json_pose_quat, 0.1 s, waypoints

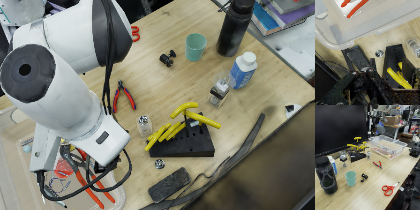R 695 -150 222, 11 14 -99, -71 70 2, 45. Camera 890 -225 823, -31 33 -89, 73 69 1
{"arm": {"position": [0.695, -0.150, 0.222], "rotation": [0.075, -0.383, 0.920, 0.043], "gripper": 0.045}}

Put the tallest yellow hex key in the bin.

{"arm": {"position": [0.703, -0.066, 0.252], "rotation": [0.157, -0.473, 0.863, 0.089]}}
